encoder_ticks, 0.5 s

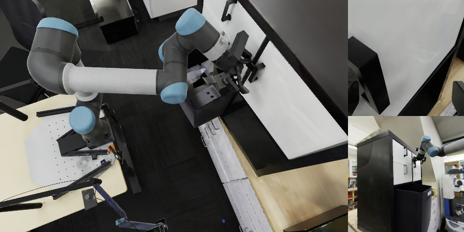R joints -205 -85 85 -143 -107 12, 642 -230 571, 57 -59 -58, -72 -69 1, 85. Camera 275 -468 1231, 12 31 -94, 93 -38 -1
-284,1083,3010,425,829,2189,85

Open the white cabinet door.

-311,1060,3038,409,875,2155,85
